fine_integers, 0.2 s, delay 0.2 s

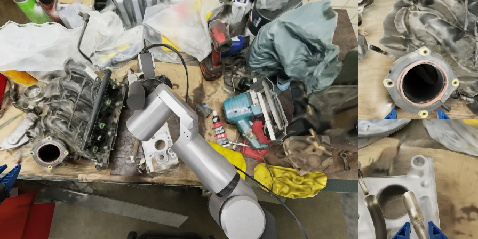R 644 83 175, 70 21 -68, 28 -96 -2, 14. L 326 391 264, 71 5 -70, 7 -100 0, 30. Camera 291 -34 756, 35 2 -94, 5 -100 0
64398,8307,17482,-27436,-3791,-11885,1445,32573,39113,26382,-28779,-975,-11979,3019

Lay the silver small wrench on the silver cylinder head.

64279,8379,16724,-27580,-3526,-11817,0,32579,39107,26379,-28781,-970,-11972,3013
